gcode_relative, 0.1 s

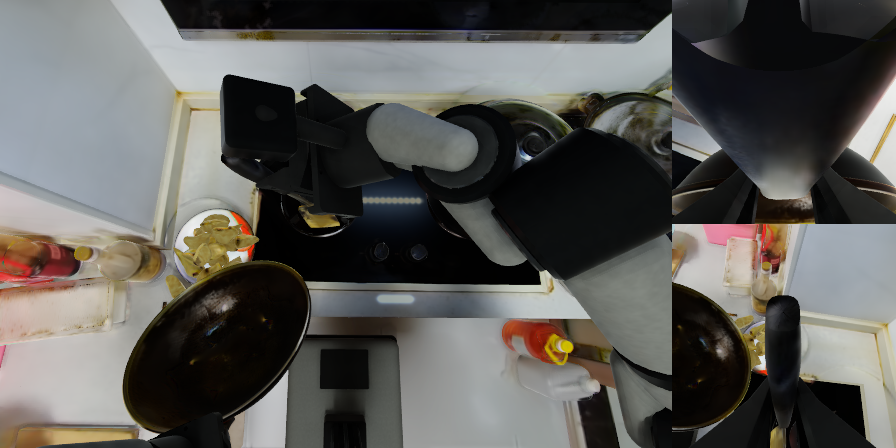R 473 109 486, 3 81 -58, 98 8 16, 14. L 172 183 358, -27 -10 -96, -38 93 1, 31. Camera 351 39 763, 25 0 -97, 1 -100 0

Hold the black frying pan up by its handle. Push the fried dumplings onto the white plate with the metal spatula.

T1 G91 G1 X-5.0 Y-11.8 Z-1.4 A-2.3 B0.7 C-0.4 S0.0
T2 G91 G1 X3.3 Y-1.7 Z-1.1 A0.4 B-1.5 C-0.9 S0.5
